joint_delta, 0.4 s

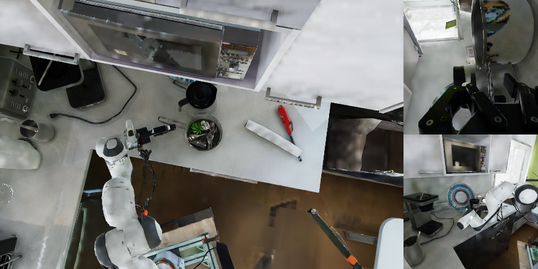R joints -4 32 7 -105 -88 91 51, 621 -240 105, 1 -100 -10, 8 10 -99, 50. Camera 375 -294 1467, 13 -4 -99, -29 -96 0

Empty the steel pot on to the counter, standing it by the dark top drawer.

R473507485504481549504482
